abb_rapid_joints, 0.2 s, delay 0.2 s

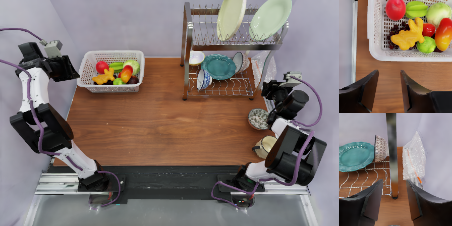R joints -31 83 36 44 -27 -2, 405 -455 208, 100 -6 -5, -6 -100 3, 43. L joints 27 104 96 -40 25 11, 442 459 215, 73 -9 -67, 4 -98 18, 39. Camera -115 13 857, 49 0 -87, 0 -100 0
T_ROB_R: MoveAbsJ [-30.8,83.0,36.4,44.2,-27.4,-2.5], vmax, fine, tool0;
T_ROB_R: g_MoveTo 43.5;
T_ROB_L: MoveAbsJ [27.2,103.8,96.1,-40.4,25.0,11.0], vmax, fine, tool0;
T_ROB_L: g_MoveTo 38.9;

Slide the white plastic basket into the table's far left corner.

T_ROB_R: g_MoveTo 43.2;
T_ROB_L: MoveAbsJ [27.2,104.9,96.3,-40.4,24.9,11.0], vmax, fine, tool0;
T_ROB_L: g_MoveTo 39.1;
